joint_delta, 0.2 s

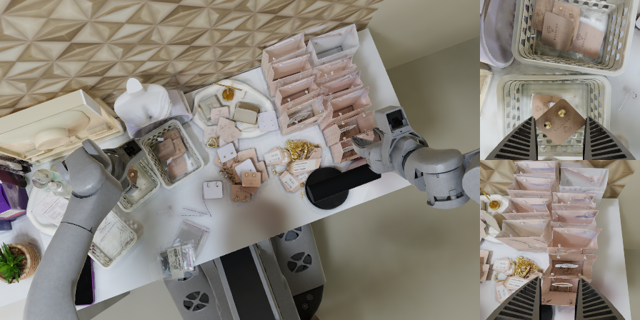R joints 95 -75 -173 -112 150 -58 -49, 467 -376 257, 38 0 -93, 0 -100 -1, 44. L joints -21 25 123 -69 -50 51 -58, 591 191 91, 0 -1 -100, -94 -33 1, 59. Camera 388 -42 1386, 11 -4 -99, -35 -94 0

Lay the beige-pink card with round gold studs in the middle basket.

R498504500502500499503501 L501500500501500500503497
